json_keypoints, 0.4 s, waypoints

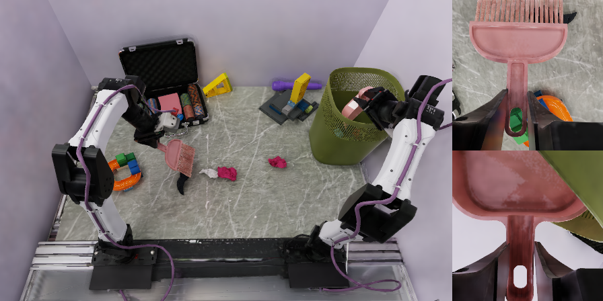R 373 -418 346, 76 6 -65, -50 70 -52, 26. L 321 212 180, -6 -49 -87, -100 10 1, 21. Camera -180 9 947, 52 -3 -85, -2 -100 3
{"right": {"points": [281.8, -425.6, 423.9, 384.4, -434.0, 358.1, 361.3, -401.8, 334.2]}, "left": {"points": [327.7, 271.2, 284.0, 300.3, 214.4, 179.8, 341.3, 210.5, 179.3]}}

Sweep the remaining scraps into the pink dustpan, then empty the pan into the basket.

{"right": {"points": [285.3, -428.7, 435.6, 386.0, -433.1, 369.9, 377.5, -418.7, 358.9]}, "left": {"points": [327.6, 271.2, 283.9, 310.7, 213.5, 179.6, 330.7, 211.5, 179.4]}}
